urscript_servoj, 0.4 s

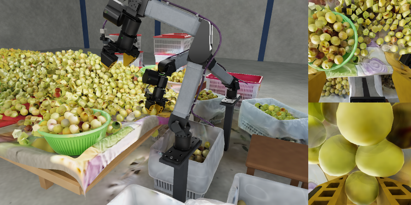R joints 62 147 132 -56 0 92, 266 153 391, 15 28 -95, -47 -82 -31, 33. L joints 14 77 98 -84 6 12, 271 396 670, 47 0 -88, 0 -100 0, 93. Camera -302 1019 823, 51 -79 -34, -84 -54 0
servoj([1.0826, 2.5637, 2.2972, -0.9829, 0.0016, 1.6022]) # right
rq_move(165) # right
servoj([0.2372, 1.3391, 1.7022, -1.4601, 0.1108, 0.2059]) # left
rq_move(0) # left

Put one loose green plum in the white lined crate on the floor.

servoj([1.0807, 2.3576, 2.1714, -0.9086, -0.0059, 1.6034]) # right
rq_move(173) # right
